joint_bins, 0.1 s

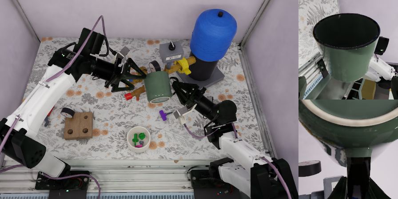R joints 16 59 18 59 -39 -84, 267 -123 301, 55 80 23, -20 -14 97, 14. L joints -27 89 95 -57 56 -38, 252 17 345, -7 -90 -43, -15 -42 90, 92. Camera -161 4 956, 49 -4 -87, -1 -100 4

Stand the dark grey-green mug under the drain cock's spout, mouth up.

128 127 128 127 129 128 0 128 128 128 128 128 128 255
